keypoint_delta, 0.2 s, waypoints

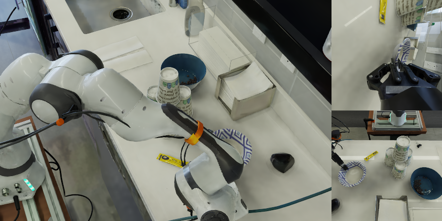R 209 1090 673, 22 57 79, 11 -82 55, 13. Camera 1158, 1 77 64, 100 -2 0

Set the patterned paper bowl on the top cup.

R488490504493505498496498503
